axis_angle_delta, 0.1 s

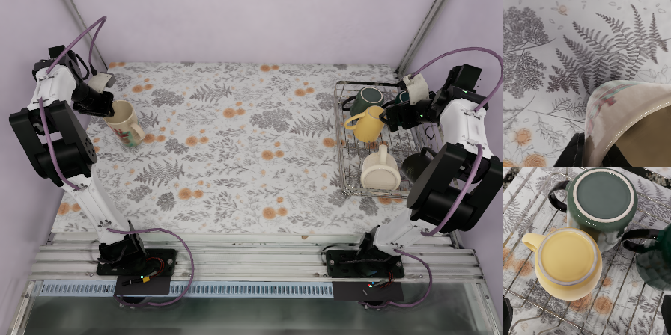R 384 -411 183, 63 20 -75, 38 -92 8, 93. L 423 438 118, 33 -10 -94, -19 -98 4, 10. Camera -186 7 846, 50 -1 -87, 1 -100 1

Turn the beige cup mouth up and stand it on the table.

right position: -1.8 0.8 -1.5; rotation: 0.53 0.85 0.08 6.7; gripper: 9.3
left position: 0.3 -0.1 -1.1; rotation: -0.52 -0.40 -0.75 1.4; gripper: 0.0
